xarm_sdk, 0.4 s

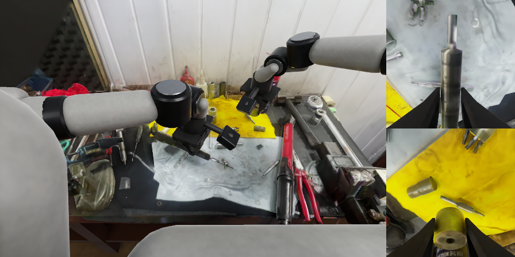R 554 -146 64, 8 -7 -99, 61 79 0, 32. L 387 59 68, 0 0 -100, -90 44 0, 23. Base. Camera 66 59 481, 69 0 -72, 0 -100 -1
right.set_servo_cartesian([554.5, -146.0, 64.3, -179.8, 6.1, 142.3])
right.set_gripper_position(298)
left.set_servo_cartesian([386.8, 59.4, 67.9, 179.9, 0.1, -115.9])
left.set_gripper_position(214)
base.move(0.0, 0.0, 0.0)

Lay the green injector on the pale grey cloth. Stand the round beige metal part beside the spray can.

right.set_servo_cartesian([557.6, -179.9, 61.8, -179.7, 6.7, 164.1])
right.set_gripper_position(0)
left.set_servo_cartesian([344.4, -10.8, 59.0, 178.6, -0.8, -97.0])
left.set_gripper_position(0)
